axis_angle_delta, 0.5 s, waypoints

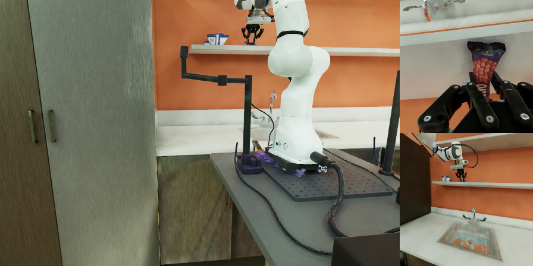R 761 -51 536, 47 -5 -88, 7 100 -2, 33. Camera -951 473 350, 97 -12 -22, -12 -99 0

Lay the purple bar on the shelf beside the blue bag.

position: 0.9 -0.3 -0.3; rotation: 0.46 -0.89 -0.01 1.6; gripper: 5.6
